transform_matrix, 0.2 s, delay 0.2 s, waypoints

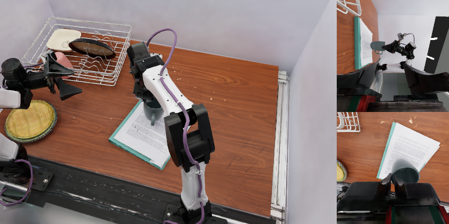R 331 -45 160, 44 18 -88, 13 -98 -14, 7. L 300 199 214, 50 -87 0, 2 1 100, 86. Camera -241 -282 945, 56 15 -82, 26 -97 0
right matrix: 0.889 0.130 0.438 0.331 0.055 -0.982 0.180 -0.045 0.454 -0.136 -0.881 0.160; gripper: 0.007
left matrix: 0.865 0.016 0.501 0.300 0.501 0.008 -0.866 0.199 -0.018 1.000 -0.002 0.214; gripper: 0.086

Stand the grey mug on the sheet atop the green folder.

right matrix: 0.899 0.133 0.418 0.325 0.097 -0.989 0.108 -0.052 0.428 -0.057 -0.902 0.126; gripper: 0.000
left matrix: 0.861 0.013 0.508 0.300 0.508 0.006 -0.861 0.198 -0.014 1.000 -0.001 0.214
